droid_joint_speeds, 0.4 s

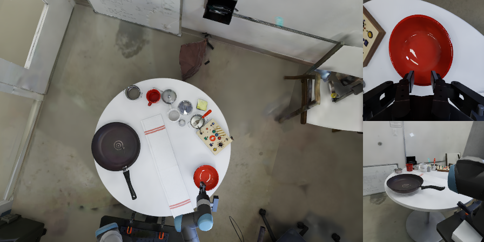R joints -237 -64 115 -150 -67 23, 499 -349 111, 40 10 -91, -89 -17 -41, 30. Camera 777 -140 1508, 5 1 -100, 28 -96 0

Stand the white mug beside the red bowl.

[0.56, 0.15, -0.40, 0.23, -0.32, 0.75, 0.59]
